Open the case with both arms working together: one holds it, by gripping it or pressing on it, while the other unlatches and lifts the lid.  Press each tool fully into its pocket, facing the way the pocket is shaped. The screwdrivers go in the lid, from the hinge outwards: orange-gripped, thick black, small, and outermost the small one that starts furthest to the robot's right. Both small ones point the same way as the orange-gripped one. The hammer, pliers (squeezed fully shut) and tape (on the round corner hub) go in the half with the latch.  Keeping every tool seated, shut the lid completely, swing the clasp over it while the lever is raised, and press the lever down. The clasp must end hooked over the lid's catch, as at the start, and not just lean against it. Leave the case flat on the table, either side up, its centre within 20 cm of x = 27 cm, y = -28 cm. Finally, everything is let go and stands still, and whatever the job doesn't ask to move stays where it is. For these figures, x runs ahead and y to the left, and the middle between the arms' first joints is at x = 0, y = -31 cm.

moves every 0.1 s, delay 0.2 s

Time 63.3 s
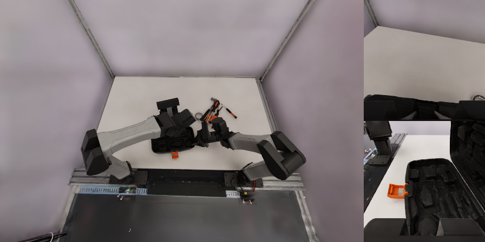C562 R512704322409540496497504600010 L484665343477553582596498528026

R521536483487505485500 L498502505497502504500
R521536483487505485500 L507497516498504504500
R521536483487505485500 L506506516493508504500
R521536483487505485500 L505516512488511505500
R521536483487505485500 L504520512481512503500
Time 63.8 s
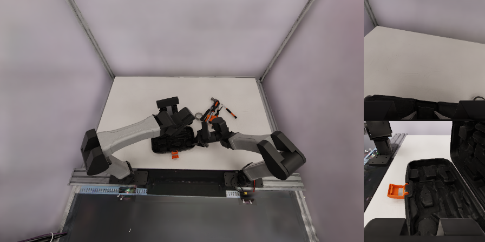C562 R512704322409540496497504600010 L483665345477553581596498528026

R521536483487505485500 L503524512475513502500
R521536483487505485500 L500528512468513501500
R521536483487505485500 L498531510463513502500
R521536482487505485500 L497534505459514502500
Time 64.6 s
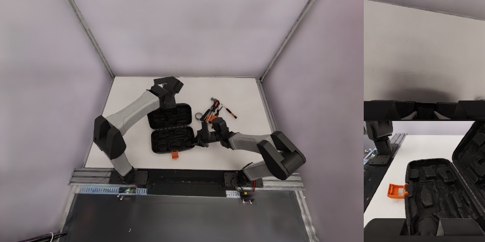C562 R512704322409540496497504600010 L480671366489581557598498522025

R521536483487505485500 L504530521485507499500
R521536483487505485500 L505527515493506500500
R521536482487505485500 L506527513497506500500
R521536482487505485500 L505530512499505501500
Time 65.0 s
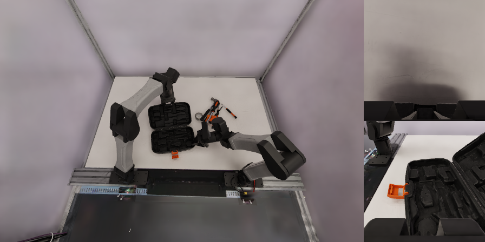C562 R512704322409540496497504600010 L478681377492592539598500520025

R521536483487505485500 L505535511499505501500
R521536483487505485500 L505537510500505501500
R521536483487505485500 L505537507499505502500
R521536483487505485500 L504534504499505502500
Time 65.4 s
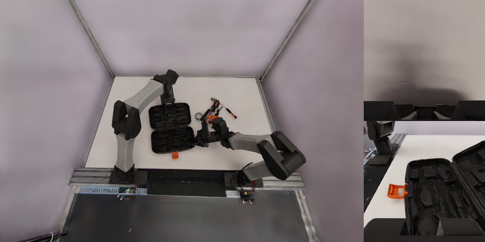C562 R512704322409540496497504600010 L478689381492592539598500520025

R521536482487505485500 L504531501498505503500
R521536483487505485500 L503529497498505504500
R521536483487505485500 L502527494497505504500
R521536483487505485500 L502522493496505504500
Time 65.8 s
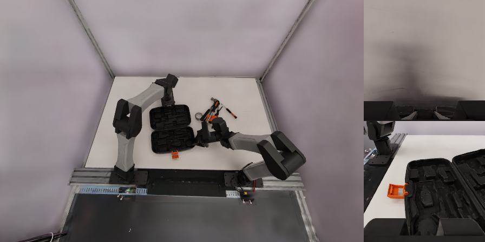C562 R512704322409540496497504600010 L477697383493591540598500519025

R521536483487505485500 L502517493496504504500
R521536483487505485500 L503513492496504503500
R521536483487505486500 L503512492496504503500
R521536483487505486500 L503512492496504503500
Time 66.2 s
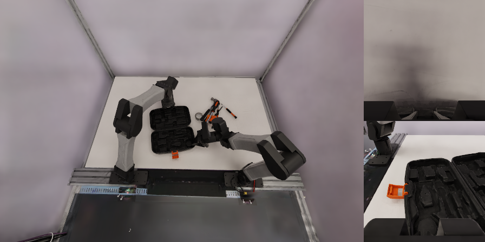C562 R512704322409540496497504600010 L477700383492591540598500519025

R521536483487505485500 L503511492496504503500
R521536483487505485500 L502510493496504503500
R521536483487505486500 L501509494496503503500
R521536483487505486500 L501505494497503502500
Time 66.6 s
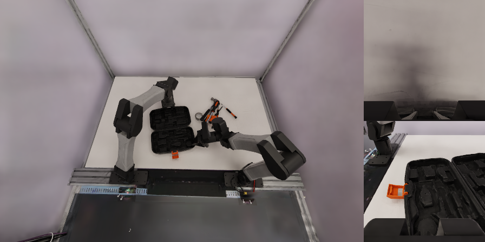C562 R512704322409540496497504600010 L477701383492591540598501518025

R521536483487505486500 L501501494498503502500
R521536483487505486500 L501500494498502502500
R521536483487504486500 L501500494498502502500
R521536483487504485500 L500500497499501501490
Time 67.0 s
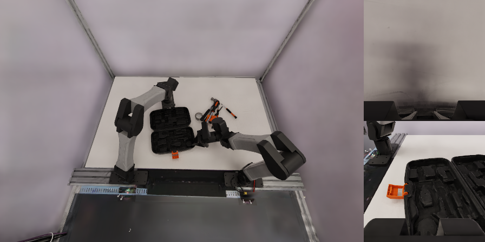C562 R512704322409540496497504600010 L477703383491592539598502518025

R521536483487505486500 L499501500500500500490
R519533484488504487500 L499501499500500500514
R517531484489503489500 L500501499499500500507
R511518490494502493500 L500487501503500499500
R505505496498501498500 L501473502506500497500
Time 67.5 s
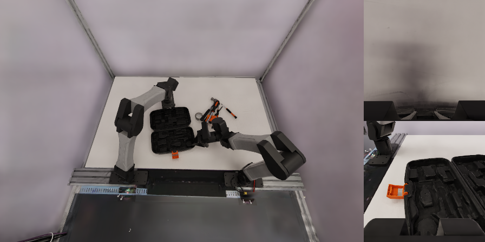C562 R512704322409540496497504600010 L477703383491592539598502518029

R501493499502500501500 L499461499507500497500
R498481503506500504500 L497450496507500496500
R497466506512500507500 L494437498509502496500
R496454508516500510500 L492429501510504495500
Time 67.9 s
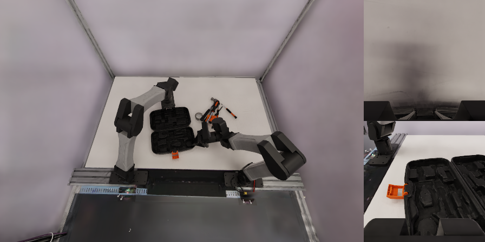C562 R512704321409540496497504600010 L477702383492592539598501517030

R500455508513504508500 L474438497508504496500
R504463507507507505500 L457449493505504498500
R513480511495517498500 L436461489503502499500
R520493517484527493500 L425472483501501501500
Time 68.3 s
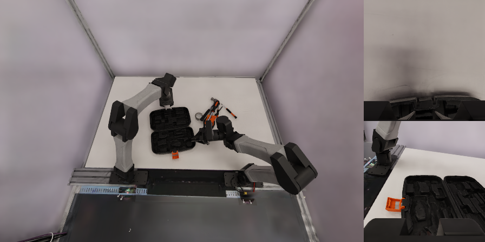C562 R511690323405531502498489599010 L475690381497591542599498512030

R527501526474536489506 L424478480500502502500
R530501534470542487506 L429479480500503502500
R532497540468546486513 L432478481501504502500
R534497541467548485509 L432478480501504502500
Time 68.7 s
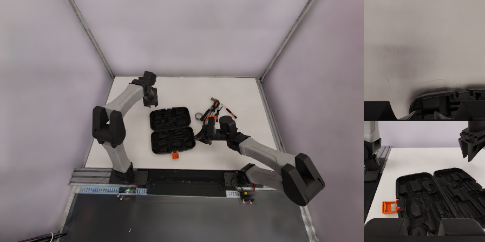C562 R516689326409538516518502598014 L452687376496592539599499513030

R536500542466550485521 L431478479501504502500
R538505541466551484514 L431479478500505502500
R541504544470554485508 L431480479501500502500
R542501546474556486500 L431481480501496501500
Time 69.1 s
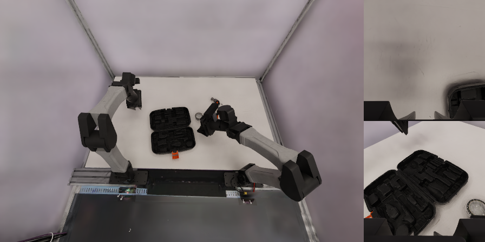C562 R523687340427557538559524577038 L429685370495593535599501512030

R545501542480558484500 L455482485502497501500
R548502537483558482500 L478482491503499501500
R548502533485558480500 L496481496504502501500
R548501533487558480500 L502481499505502501500
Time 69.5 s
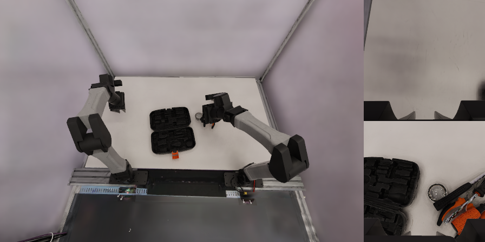C562 R534688355460577550591527531040 L409685365493595532598501517030

R538498543491552483500 L501481499505501501500
R530495550494546486500 L500481500505500501500
R526500554498535490500 L500483500505500501500
R526506553501526493500 L499487501504500501500
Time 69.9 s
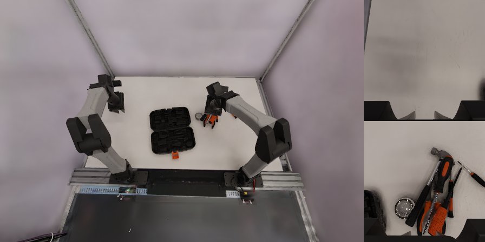C562 R544690368500587549597511480040 L409684364494595532599501515030

R531518541499517494500 L499493502
R532526534497512495500 L499497502
R523518522498507497500 L499499502
R514507515500504498500 L499499502
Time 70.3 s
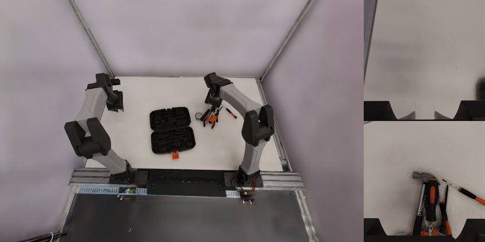C562 R551694383517587545590505457040 L409680364493593535599501515030

R506496512503502499500 L499499502
R503493511503501499500 L499499502
R502493511503501499500
R502493511503501499500
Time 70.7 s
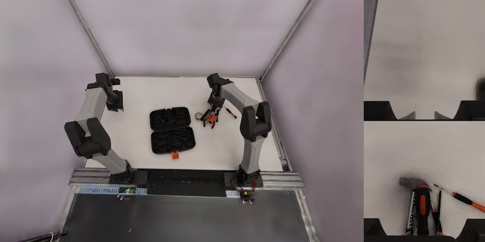C562 R556699385521589541588501453040 L409680364493593536599501515030

R503496509
R503501504
R503504500
R501503499
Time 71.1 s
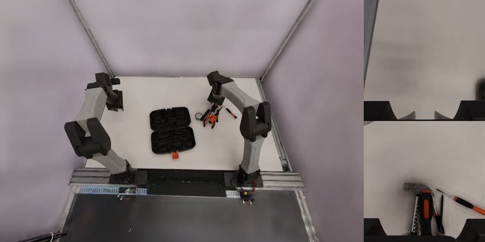C562 R556696388521587544588503453040 L409680364493593536599501515030

hold
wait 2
R502504505509500500491
R503508510518500499491
R504514508515500498500
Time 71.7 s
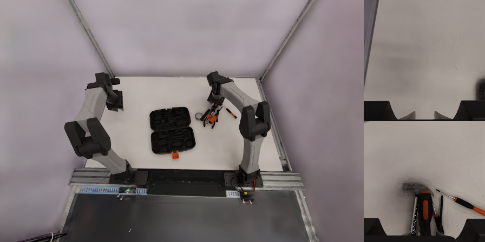C562 R556697388522587544588502452038 L409680364493593536599501515030

R503508510512499499500
R497499516511499501500
R497503510507499500500
R498508502503499499500
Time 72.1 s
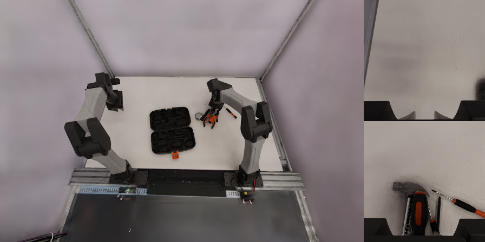C562 R559705388525584548587502452032 L409680364493593536599501515030

R498512497500499499500
R498513496
R498512496
R497511496
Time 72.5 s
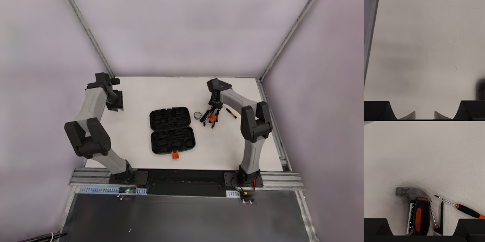C562 R559705390525582551587503451032 L409680364493593536599501515030

R497510496
R497509496
R497507497
R497504499
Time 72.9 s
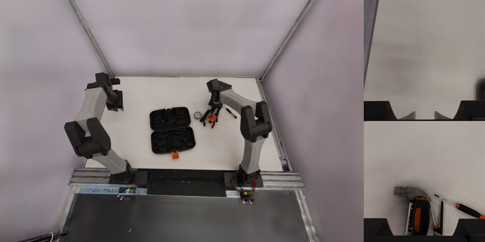C562 R559706389526582551587503451032 L409680364493593536599501515030

R498502499
hold
hold
hold
